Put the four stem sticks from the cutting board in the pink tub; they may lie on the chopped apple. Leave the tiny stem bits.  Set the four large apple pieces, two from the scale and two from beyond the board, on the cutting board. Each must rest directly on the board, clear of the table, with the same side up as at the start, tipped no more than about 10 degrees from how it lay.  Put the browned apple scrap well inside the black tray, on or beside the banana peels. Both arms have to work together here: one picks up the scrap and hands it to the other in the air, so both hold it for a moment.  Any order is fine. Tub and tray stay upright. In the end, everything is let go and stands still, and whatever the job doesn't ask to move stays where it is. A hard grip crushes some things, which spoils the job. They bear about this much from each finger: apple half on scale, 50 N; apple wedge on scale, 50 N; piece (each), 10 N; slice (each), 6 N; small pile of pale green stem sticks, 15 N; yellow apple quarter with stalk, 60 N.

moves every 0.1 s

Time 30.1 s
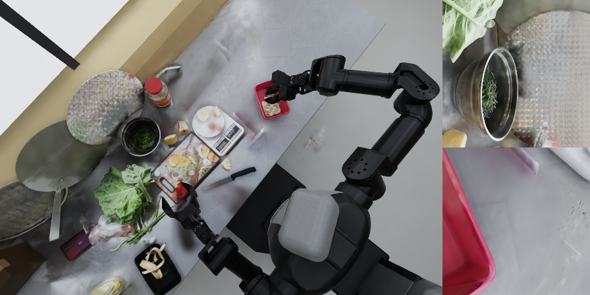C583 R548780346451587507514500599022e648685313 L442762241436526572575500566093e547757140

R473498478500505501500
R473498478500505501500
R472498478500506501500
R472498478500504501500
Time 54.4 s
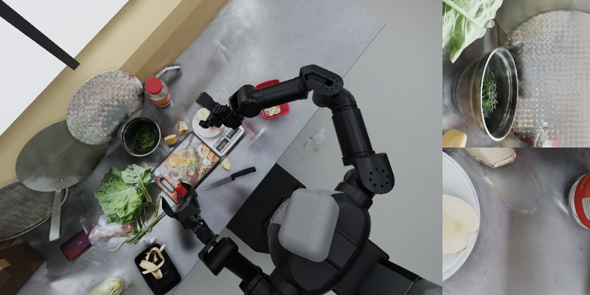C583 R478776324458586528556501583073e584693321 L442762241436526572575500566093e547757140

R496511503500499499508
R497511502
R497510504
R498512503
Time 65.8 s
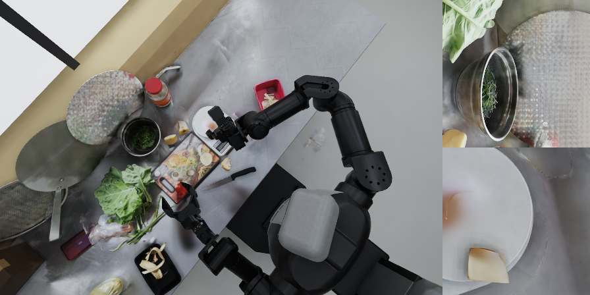C583 R491780314470587540580500560074e588701320 L442762241436526572575500566093e547757140

R503495518501504501500
R503496513500503500500
R503496515500503500500e503491503
R503495517500504500500e503490503
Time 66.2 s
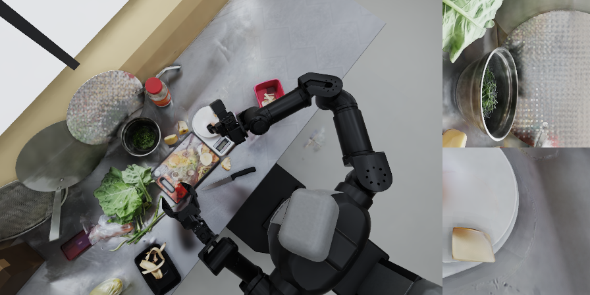C583 R492779320472587541583500556074e589700321 L442762241436526572575500566093e547757140

R503496514501503500500
R502497511
R502498509500502500500
R502498509
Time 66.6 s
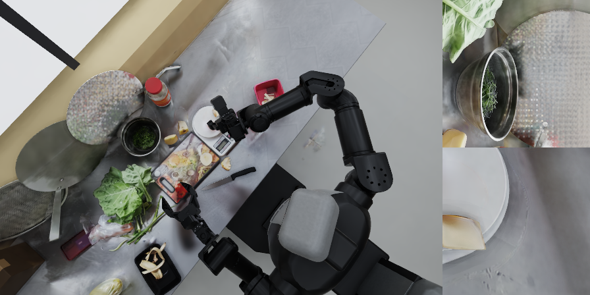C583 R493778323473587542584500554074e590699322 L442762241436526572575500566093e547757140

R502498508500502500500
R501497507
R501497507
R501497507500502501500e500491502
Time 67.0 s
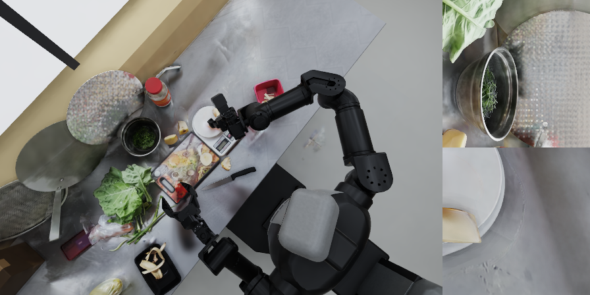C583 R494778326473587542585500553074e591698322 L442762241436526572575500566093e547757140

R500497505e499492501
R501498502
hold
hold
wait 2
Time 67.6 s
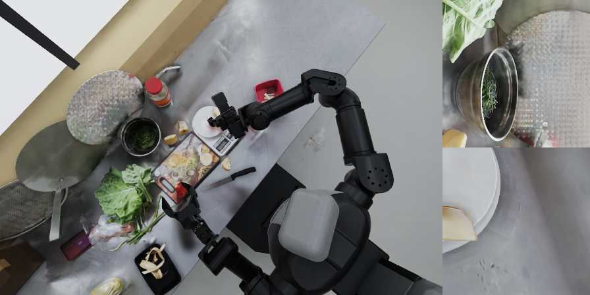C583 R494778326473586543585501552074e590696322 L442762241436526572575500566093e547757140

R499502503500500499477
R497506505500500499477
R496507506500500500481
R497507504500500500493
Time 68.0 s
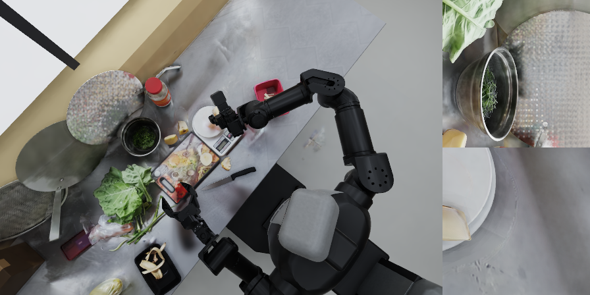C583 R493779328474587543586500552053e589697322 L442762241436526572575500566093e547757140

R497509504
R497510503
R498511504
R498510503
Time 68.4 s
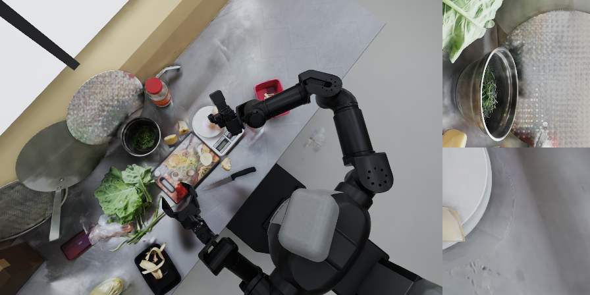C583 R492782330474587543586500552052e588698321 L442762241436526572575500566093e547757140

R498509502
R498507502
R499507502
R499506502
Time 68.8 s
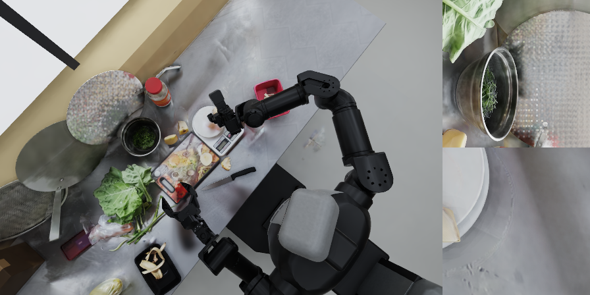C583 R491785331474587543586500552052e587699321 L442762241436526572575500566093e547757140

R499507501
R498506501
R499506501
R500504500
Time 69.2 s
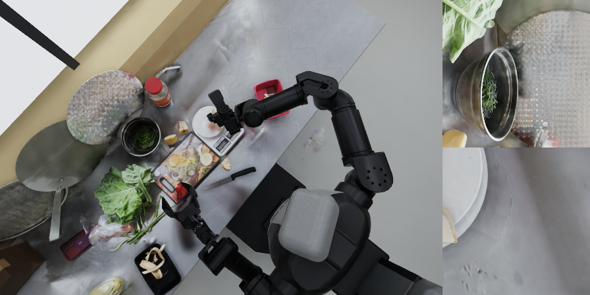C583 R490786332474587543586500552052e587699321 L442762241436526572575500566093e547757140

R500502499
hold
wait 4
R500500500500500500494
R500500500500500500494
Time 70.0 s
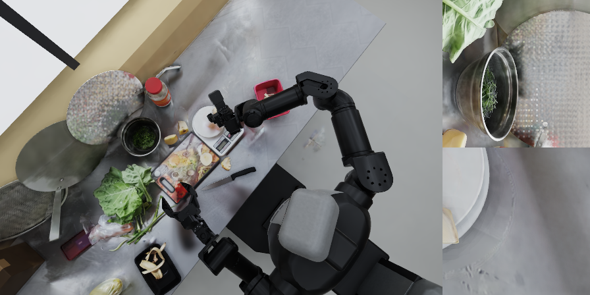C583 R490787332474587543586500552050e587699321 L442762241436526572575500566093e547757140

R500500500500500500488
R500500500500500500488
R500500500500500500488
R500500500500500500488
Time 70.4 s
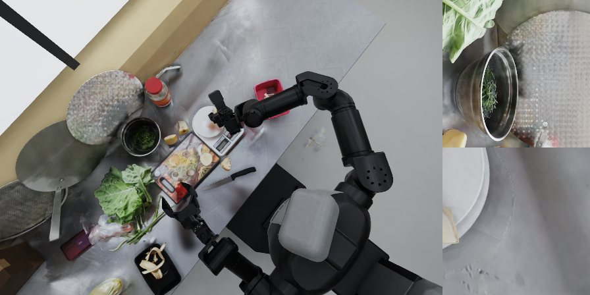C583 R490787332474587543586500552036e587699321 L442762241436526572575500566093e547757140

R500500500500500500488
R500500500500500500488
R500500500500500500494
R500500500500500500494
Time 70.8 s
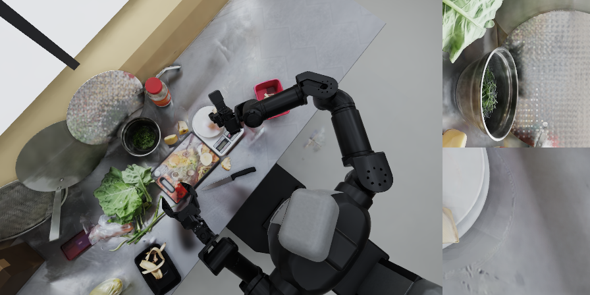C583 R490787332474587543586500552035e587699321 L442762241436526572575500566093e547757140

R500496500500500500494
R500492500500500500504
R500482500
R499475501
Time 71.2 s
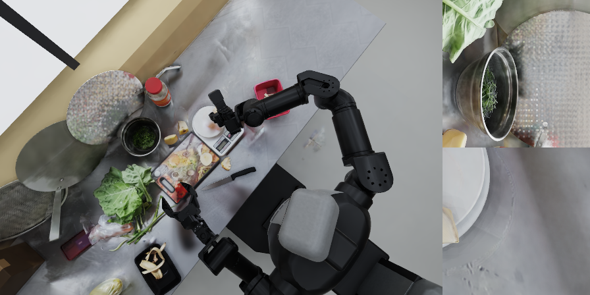C583 R491783331475587542585500552035e587698321 L442762241436526572575500566093e547757140

R498482502
R498492502
hold
hold
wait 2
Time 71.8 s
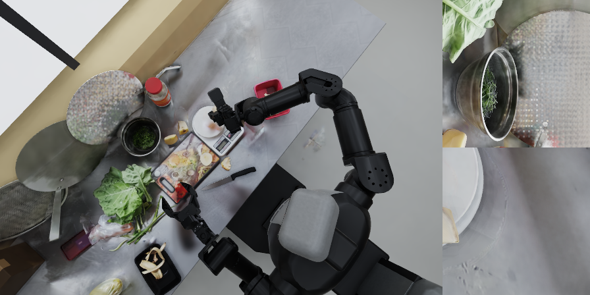C583 R490780332474587543585500552035e587697321 L442762241436526572575500566093e547757140

hold
hold
R493500487500497500500
R486500474500494500500
R487500476500495500500
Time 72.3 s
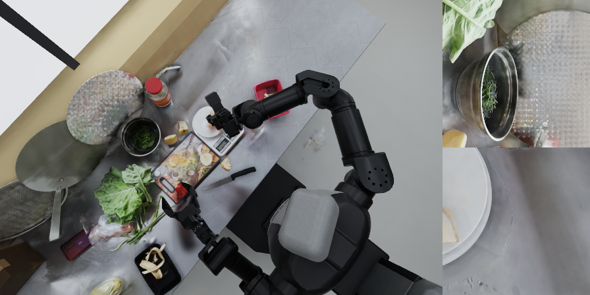C583 R487780326472587541583500556035e585697321 L442762241436526572575500566093e547757140

R488500477500495500500
R485501473500494500500
R483501470500493500500
R484502470500494500500
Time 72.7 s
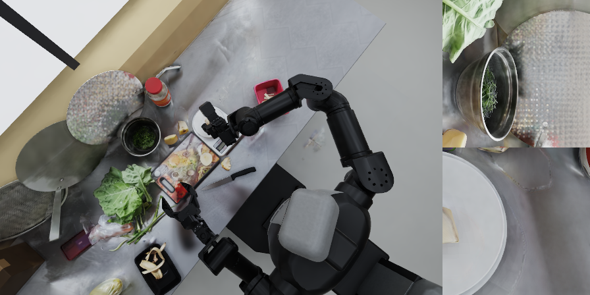C583 R481779316469587539579500562035e579697318 L442762241436526572575500566093e547757140

R484502469500494500500
R485502471500494500500
R485503472500494500500
R484505470500494499500
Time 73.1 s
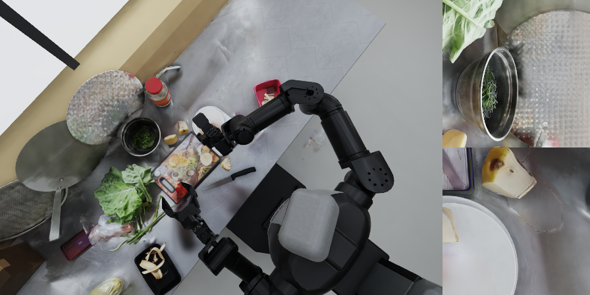C583 R475779304465587536573501568035e573698315 L442762241436526572575500566093e547757140

R485506471500495499500e483510488
R486511472500494500500e485512488
R486514473500493500500
R488514474500492500500
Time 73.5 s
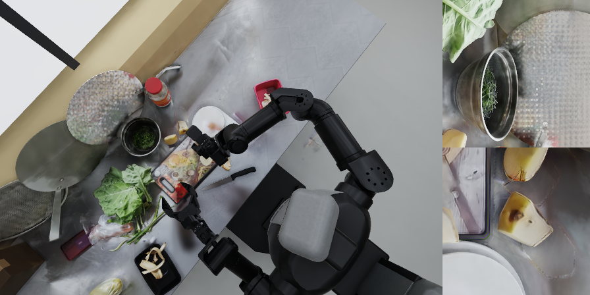C583 R469783293462586533567500575035e566701311 L442762241436526572575500566093e547757140

R493510485500495500500
R497513492
R497515494500499500500
R499517493
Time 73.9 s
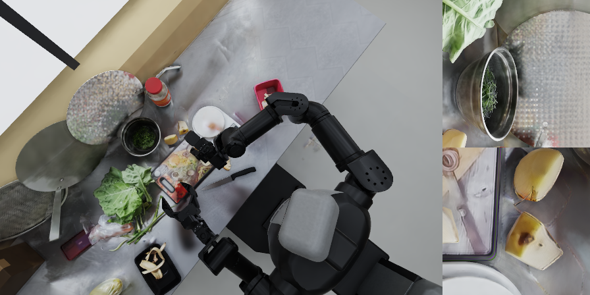C583 R467787290461586532564500577035e564703308 L442762241436526572575500566093e547757140

R499514495500498499500
R499511496
R499509497
R500508496
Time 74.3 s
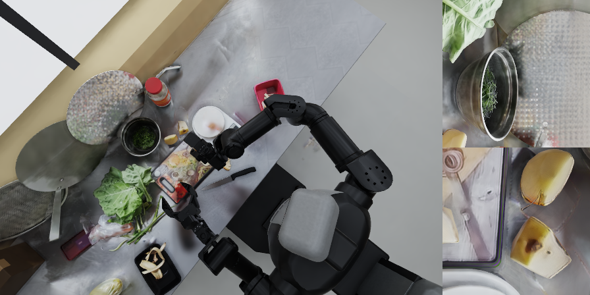C583 R466791289461587532563500578035e563705307 L442762241436526572575500566093e547757140

R500508496e501509497
R499507496e501509497
R499507496
R499505496499499500500
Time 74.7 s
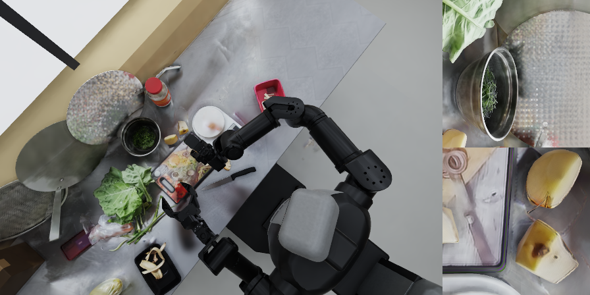C583 R466793288461587531563500578035e563707306 L442762241436526572575500566093e547757140

R499503498
R500502499
hold
hold
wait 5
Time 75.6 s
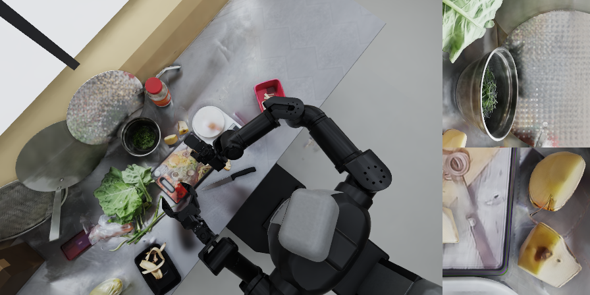C583 R466794287461587531562500578035e563708306 L442762241436526572575500566093e547757140

R500500500500500500515
R500500500500500500515
R500500500500500500512
R500500500500500500505
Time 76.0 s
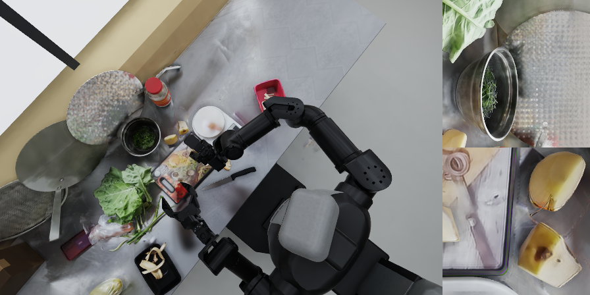C583 R466794287461587531562500578048e563707306 L442762241436526572575500566093e547757140

hold
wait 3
R502485500
R504470499
R499469503501492503500
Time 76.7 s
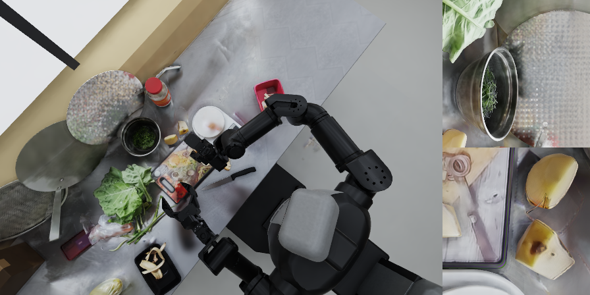C583 R467788287460587530560501580048e565705308 L442762241436526572575500566093e547757140

R496479507501484506500
R497489513501483505500
R497492514502484505500
R495493516502483505500e517493511
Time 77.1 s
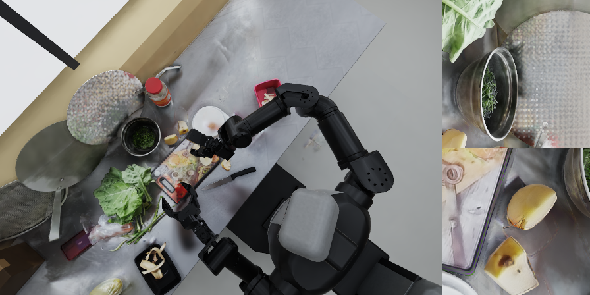C583 R465783290447583519538503592048e571699314 L442762241436526572575500566093e547757140

R496495519502483504500e517494510
R493495524501484505500
R492495525501484505500
R492498530502484505500
